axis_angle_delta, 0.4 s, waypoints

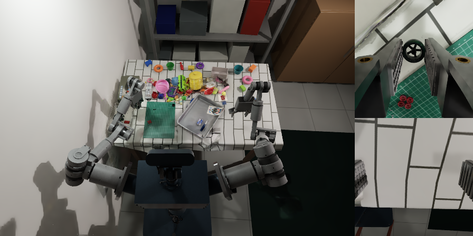R 450 -417 127, -1 0 -100, 2 -100 0, 81. L 561 272 79, 6 6 -100, 75 -66 0, 21. Camera -200 -37 1321, 47 2 -88, 0 -100 -2

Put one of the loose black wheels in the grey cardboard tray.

right position: 0.0 0.0 0.0
left position: -3.7 5.6 0.6; rotation: 0.03 -0.01 1.00 27.0; gripper: 1.6
